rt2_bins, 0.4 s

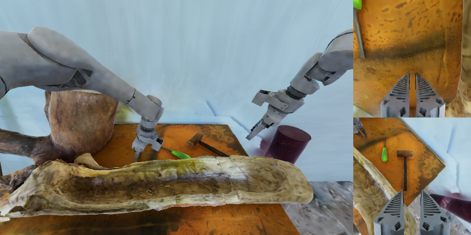R 380 -343 206, 30 17 -94, 74 -66 12, 59. L 393 236 21, 9 35 -93, -97 25 0, 19. Base. Camera -117 24 581, 87 -1 -50, -1 -100 1

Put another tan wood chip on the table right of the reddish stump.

0 128 128 128 128 128 128 127 117 124 172 95 131 143 212 128 128 128
